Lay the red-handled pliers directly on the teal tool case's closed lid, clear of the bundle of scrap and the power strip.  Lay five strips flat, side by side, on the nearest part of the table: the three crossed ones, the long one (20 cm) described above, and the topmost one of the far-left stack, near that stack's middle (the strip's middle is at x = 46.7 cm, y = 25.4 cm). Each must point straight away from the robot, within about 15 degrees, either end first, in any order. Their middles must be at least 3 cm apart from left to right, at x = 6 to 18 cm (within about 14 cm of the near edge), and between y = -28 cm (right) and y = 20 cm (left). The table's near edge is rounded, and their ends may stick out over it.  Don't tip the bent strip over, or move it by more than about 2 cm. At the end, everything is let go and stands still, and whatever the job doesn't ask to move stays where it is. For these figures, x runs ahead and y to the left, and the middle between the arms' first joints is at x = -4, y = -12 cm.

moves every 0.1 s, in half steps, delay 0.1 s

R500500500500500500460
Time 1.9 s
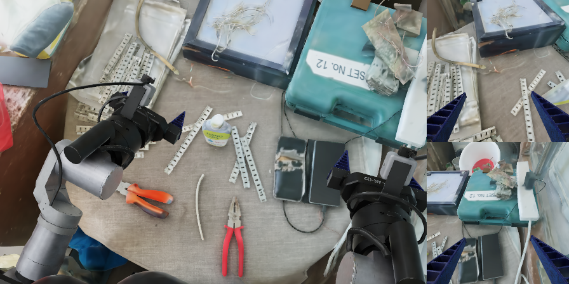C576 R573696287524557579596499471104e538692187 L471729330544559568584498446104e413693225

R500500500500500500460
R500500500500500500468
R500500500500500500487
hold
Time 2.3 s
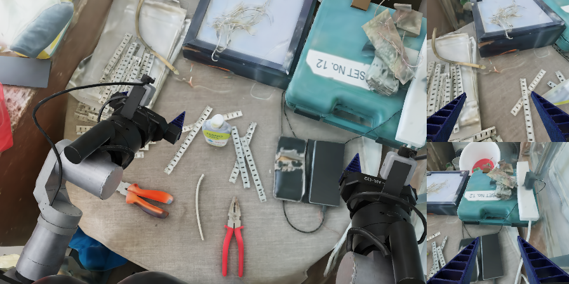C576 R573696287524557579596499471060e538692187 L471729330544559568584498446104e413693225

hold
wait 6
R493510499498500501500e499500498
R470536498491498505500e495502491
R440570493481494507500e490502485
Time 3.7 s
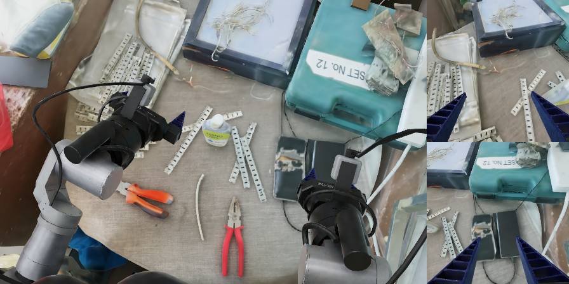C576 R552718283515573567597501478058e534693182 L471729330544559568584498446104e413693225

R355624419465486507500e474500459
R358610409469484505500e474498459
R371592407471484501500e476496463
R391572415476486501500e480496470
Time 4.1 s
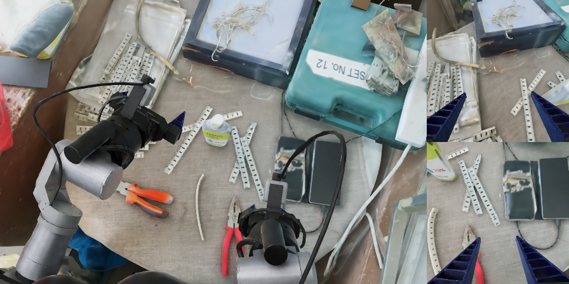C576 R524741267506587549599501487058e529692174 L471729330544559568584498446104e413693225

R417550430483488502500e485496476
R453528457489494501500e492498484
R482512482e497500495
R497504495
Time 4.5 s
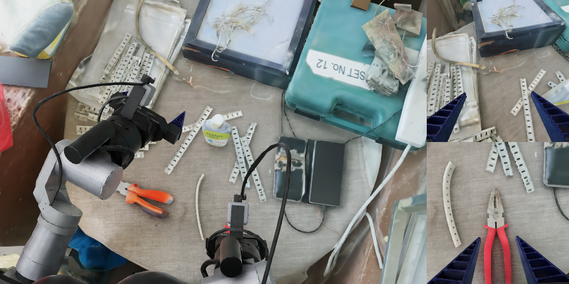C576 R510750256502592540600501493058e526692170 L471729330544559568584498446104e413693225

hold
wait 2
R499514498500498500500e500500496
R495538496500496500500e496498488
R495544491499494498500e495498487
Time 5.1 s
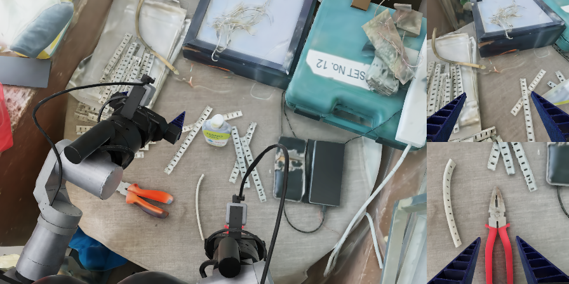C576 R509752256502591540600501494058e526692170 L471729330544559568584498446104e413693225

R500526491e498498492
R503506496
hold
hold
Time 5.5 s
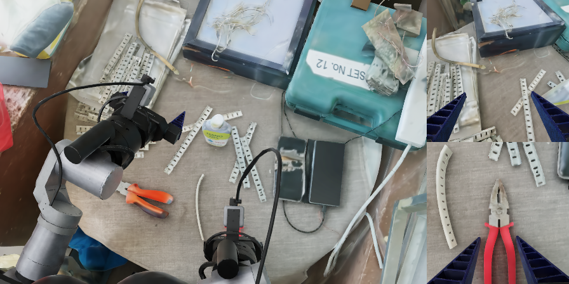C576 R508757255502592540600500496058e525692168 L471729330544559568584498446104e413693225

hold
R500500500500500500460
R500500500500500500460
R500500500500500500460
R500500500500500500461
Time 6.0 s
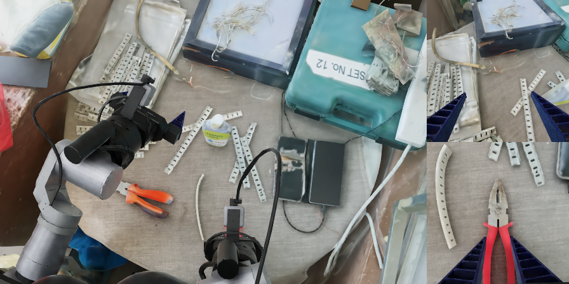C576 R508757255502592540600500496039e526692168 L471729330544559568584498446104e413693225

R500500500500500500461
R500500500500500500461
R503452505
R505404511
R500424522e517506529
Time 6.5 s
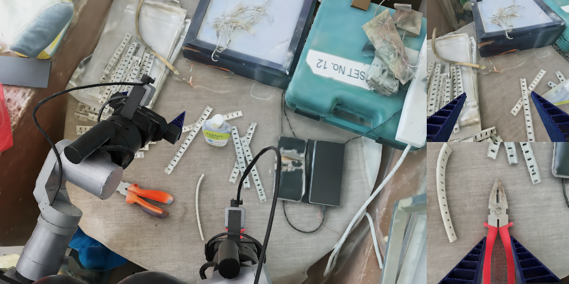C576 R509751253502593538600499496039e526692169 L471729330544559568584498446104e413693225

R497472515e522502516
hold
hold
hold
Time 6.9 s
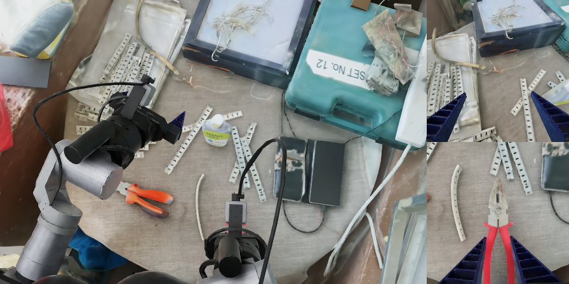C576 R509745256502592540600500496039e528692173 L471729330544559568584498446104e413693225

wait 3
R514498513502502499490e505502509
R548494550505506493490e514504536
R590482596510512488490e526504572
R618460633511516487490e531500603
R630436651515518490490e533490620
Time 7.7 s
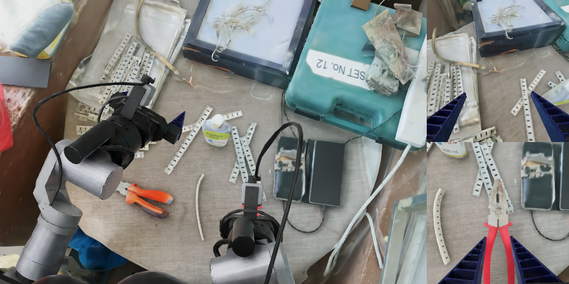C576 R521742269509590543599495490039e531692183 L471729330544559568584498446104e413693225

R625414656518522495490e531478626
R607402643519520502490e526468620
R579402623517516507490e518462605
R554418591514512509490e513464581
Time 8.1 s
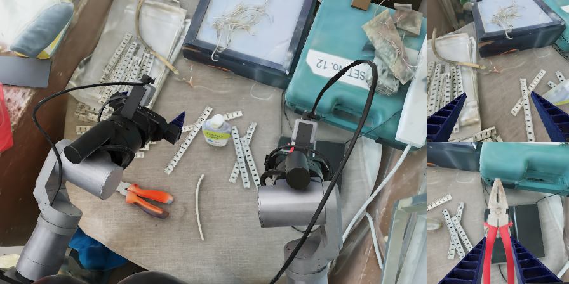C576 R545725299517584552597495476039e537688206 L471729330544559568584498446104e413693225

R528448555508506507490e506476551
R510480520e501490520
R499496503
hold
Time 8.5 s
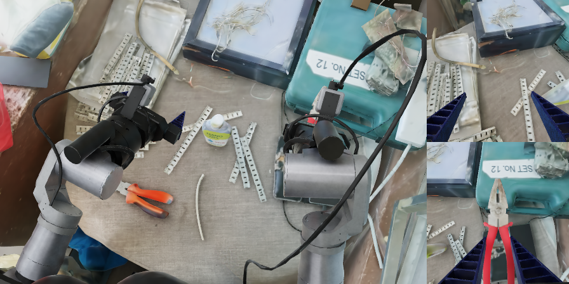C576 R551716308517582555596500472039e539684216 L471729330544559568584498446104e413693225

hold
hold
R506502520
R516504539
R526506554e539468536
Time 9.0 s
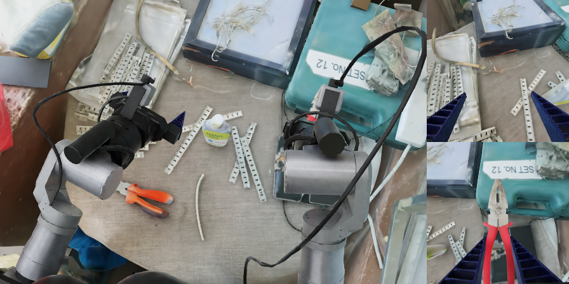C576 R551716311516582555596500472039e540683217 L471729330544559568584498446104e413693225

R529510561e548458541
R530506545
R525508544
R529510557
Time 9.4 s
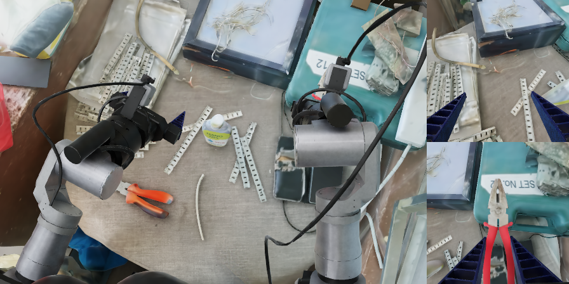C576 R556718322516582555596500472040e546676225 L471729330544559568584498446104e413693225

R535508563e529444548
R532514558e527442544
R535516545
R524518537
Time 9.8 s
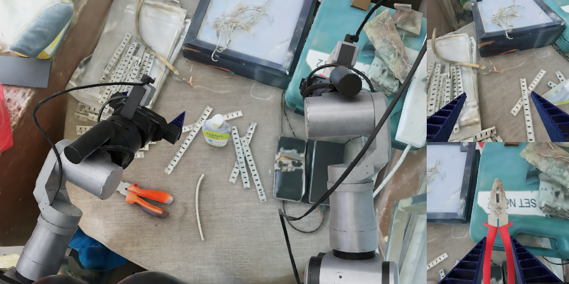C576 R561720334516582556596500472040e549666233 L471729330544559568584498446104e413693225

R516512526
R506516517
R505520511e505478513
R505520509e505480511
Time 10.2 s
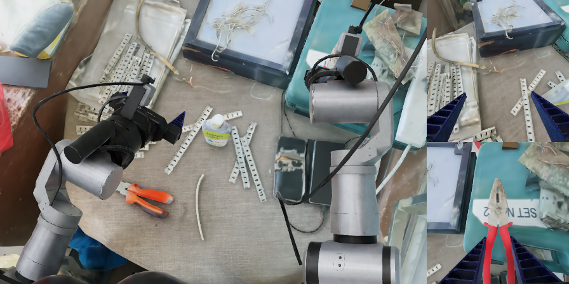C576 R564723339516582555596501472040e548661238 L471729330544559568584498446104e413693225

R514514506
R509512504
R505510504
R500510504
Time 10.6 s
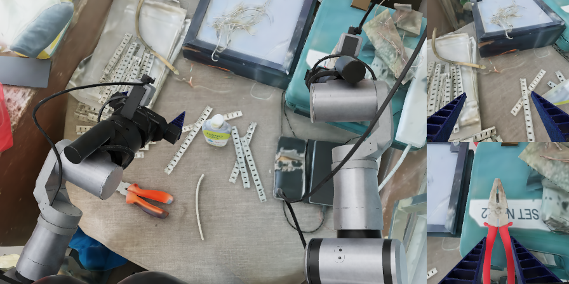C576 R565726340516582555596500472040e548658240 L471729330544559568584498446104e413693225

R501510502
R500512500
R501508502
R499504503e506490504
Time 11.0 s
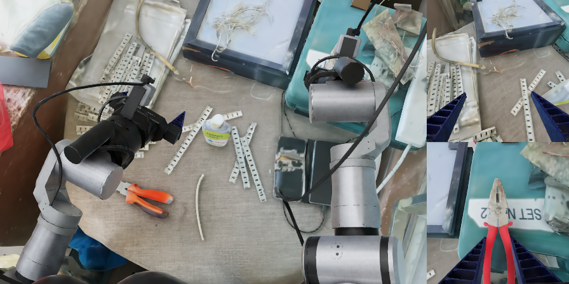C576 R565728341516582555596500472040e547657241 L471729330544559568584498446104e413693225

Re508492503
R511498499
R508500498
R506500499
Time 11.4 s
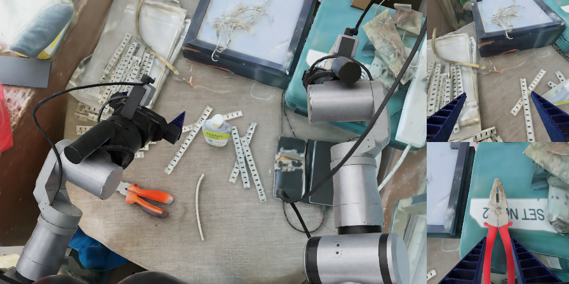C576 R565729341516582555596500472040e547656241 L471729330544559568584498446104e413693225

hold
hold
hold
hold
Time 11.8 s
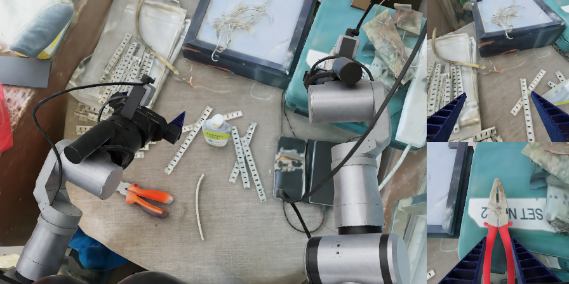C576 R565729341516582555596500472040e548656241 L471729330544559568584498446104e413693225

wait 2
R500504500
R500508500
R497506499500500500521
R494504501500500500521
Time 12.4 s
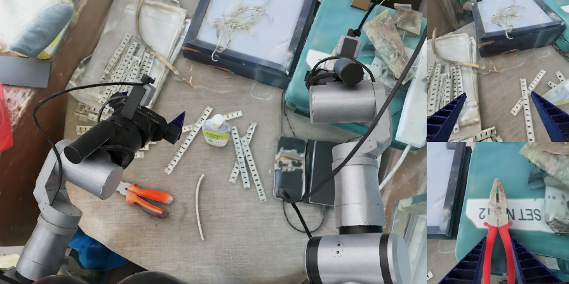C576 R566729341516582555596500472040e548656241 L471729330544559568584498446104e413693225

R493502499498500501518
R495506496
R495506496
R495506496
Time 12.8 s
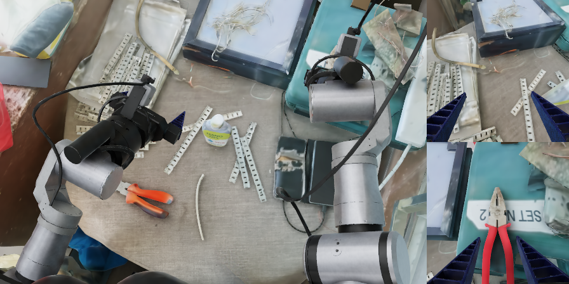C576 R566729342517582555596500472059e547655242 L471729330544559568584498446104e413693225

R496506497
R497486495
R497466495
R499448489502500499495
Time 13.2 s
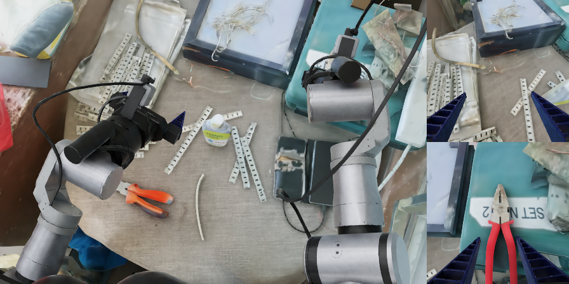C576 R564727341516582554596500472059e548656241 L471729330544559568584498446104e413693225

R493440481500500500495
R484444470498500501468
R479450464498500501471e537506476
R481462463497500499484e532504479
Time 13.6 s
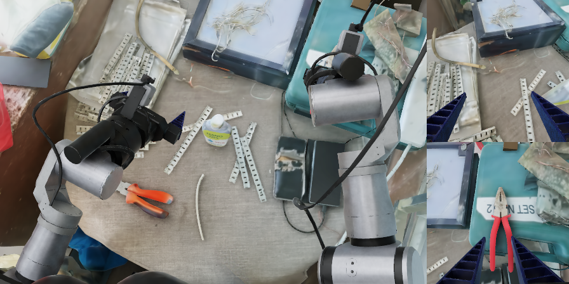C576 R562716336515583554596501471035e554659237 L471729330544559568584498446104e413693225

R486472469496498497500
R490488485
R502496495
R504500498
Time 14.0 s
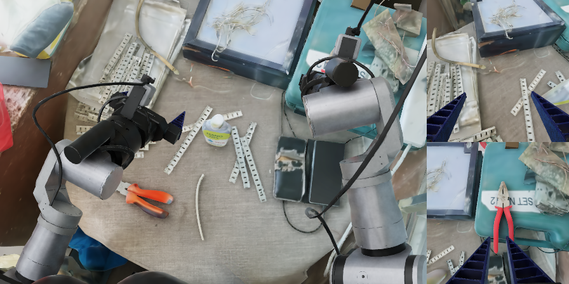C576 R559712331515584552596500472027e558659234 L471729330544559568584498446104e413693225

R504500498
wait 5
R487526480493494499500e496512493
R450588429473478496500e481540481
R403652363453458495500e460572462
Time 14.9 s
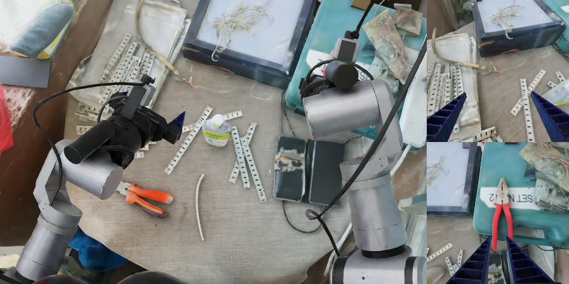C576 R557716327515586549597497476027e556662232 L471729330544559568584498446104e413693225

R365674317442444501500e445588445
R361652304444442504500e439584439
R376608330454450508500e444566443
R418560389472466507500e460540462
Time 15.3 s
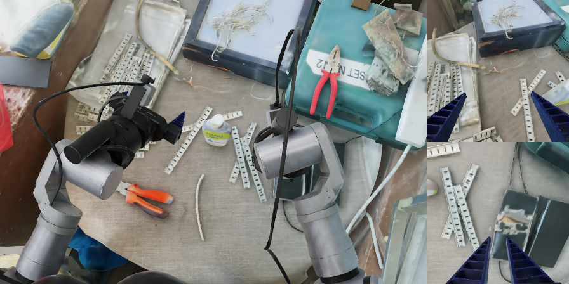C576 R533747291502599515599496515027e547676223 L471729330544559568584498446104e413693225

R465520455489486505500e482516482
R492502493
R496498502
R495500503
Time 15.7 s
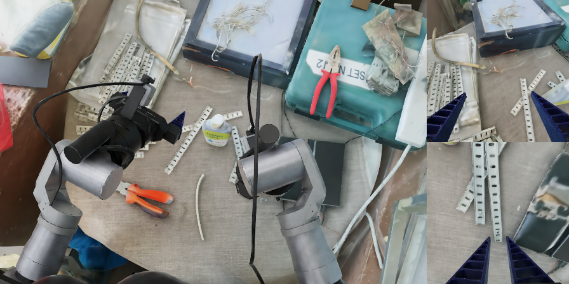C576 R526752281498600506597500526027e543681219 L471729330544559568584498446104e413693225

R496500502
R496500502
hold
hold
hold
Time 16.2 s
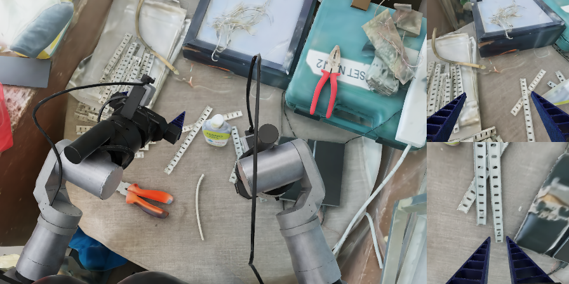C576 R525752281498600506597500526027e543681219 L471729330544559568584498446104e413693225

hold
R501510502e497500499
R502530504e494502501
R501536502500498500500e491502500
R501520497e496502500
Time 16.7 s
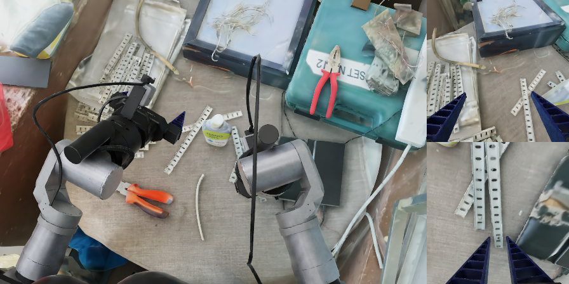C576 R526755282498600507596500526027e542681219 L471729330544559568584498446104e413693225

R500506496
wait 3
R499504498
R500506500
R500506500
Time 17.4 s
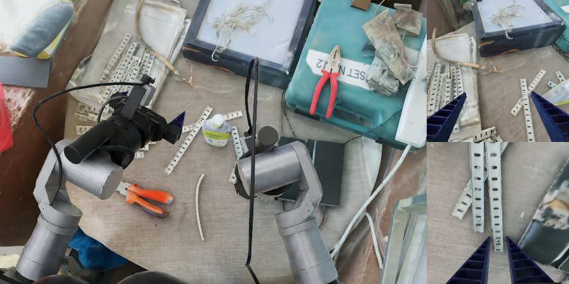C576 R526757282498600507596500527027e542681219 L471729330544559568584498446104e413693225

R499506498e523486510
R498506501e529484512
R510506502
R500500500
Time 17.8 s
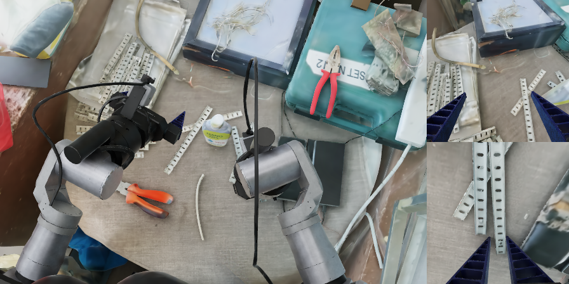C576 R525758282497600507596501527026e545680220 L471729330544559568584498446104e413693225

hold
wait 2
R502502499
hold
R500502500500500500481
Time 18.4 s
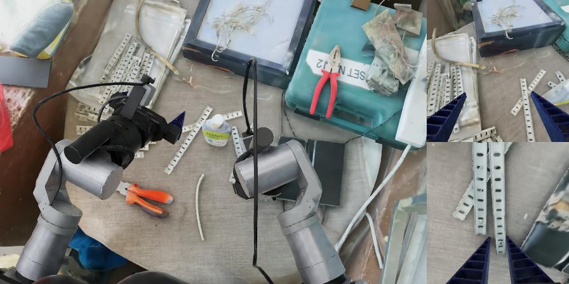C576 R525758282498600507596501527026e545679221 L471729330544559568584498446104e413693225

R500502500500500500481e511494503
R499502498498500501490e511494503
R501502497498498501494
R501502497500498500494
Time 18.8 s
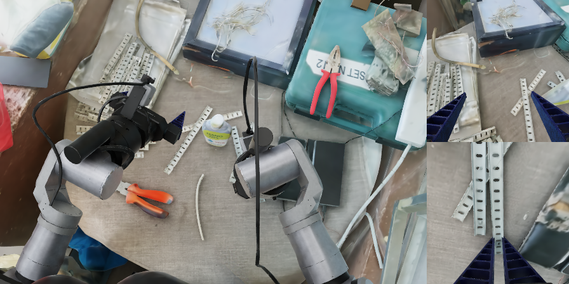C576 R525758282498600507596500527014e546679221 L471729330544559568584498446104e413693225

R499502498500500500494
R501456493
R504410487
R504432498
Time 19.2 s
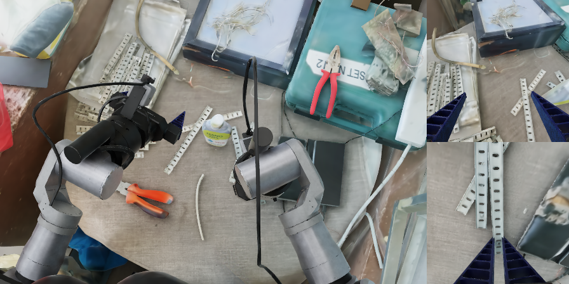C576 R525753280498600506596501527014e547678221 L471729330544559568584498446104e413693225

R500478504e518488504
Re513490504
R505496504
R499496503
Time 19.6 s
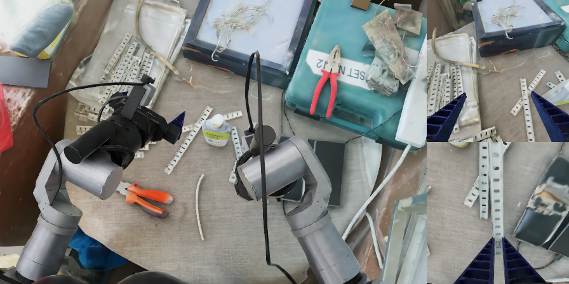C576 R525747280497600506596501527014e551677221 L471729330544559568584498446104e413693225

hold
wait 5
R500504496e500504496
R494512483502504499490e494516480
R483524466503508501490e488532459
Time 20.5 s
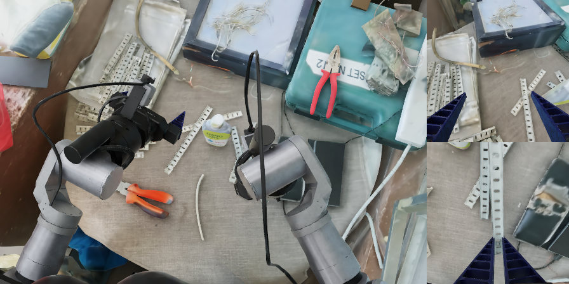C576 R525747280498600507596500527014e550678220 L471729330544559568584498446104e413693225

R470530450505510502490e478544439
R465528441508516503490e471550423
R461522432509522504490e464550408
R463512429512528505490e456544397
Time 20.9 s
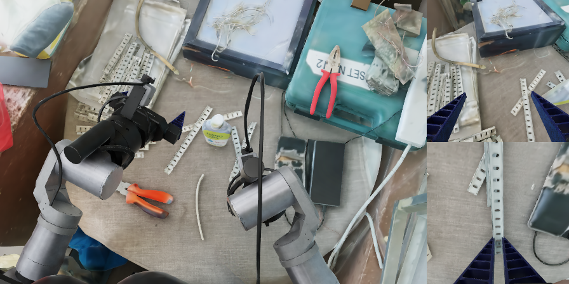C576 R521753270499599513599499517014e546685207 L471729330544559568584498446104e413693225

R471502427513532504490e448536390
R482490426513538503490e443526390
R492480428511544503490e439514394
R504474433511544503490e441504402
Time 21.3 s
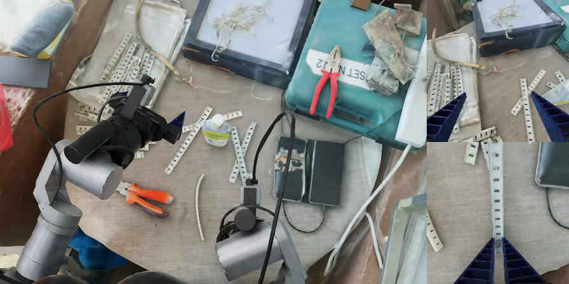C576 R517752255503598522600499491014e536692186 L471729330544559568584498446104e413693225

R514472439507542501490e445496416
R517474446504538500490e452492433
R515478459504530500490e463490449
R510486472502518499490e478492466
